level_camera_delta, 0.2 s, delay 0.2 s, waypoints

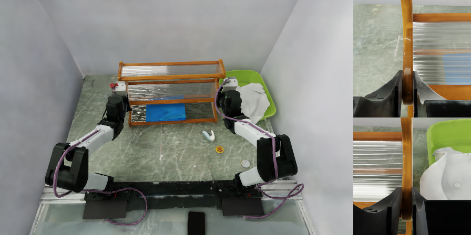R 234 776 627, -6 24 97, 100 0 6, 13. L -246 779 596, -6 25 97, 100 0 6, 13. Camera 956, 1 85 53, 100 -2 0

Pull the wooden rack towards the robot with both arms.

R499496492502500499487 L500495498502500501487
